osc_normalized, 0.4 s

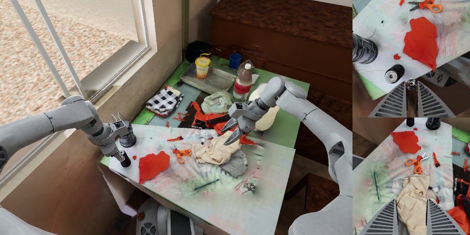R 547 -231 180, 0 47 -88, 100 0 0, 60. L 493 252 155, 6 -13 -99, -87 -50 1, 19. Camera -5 10 1025, 63 -2 -78, -6 -100 -2

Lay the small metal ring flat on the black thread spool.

[0.000, 0.000, 0.000, 0.000, 0.000, 0.000, 0.00, 0.008, 0.016, 0.003, -0.001, 0.003, 0.004, 0.72]
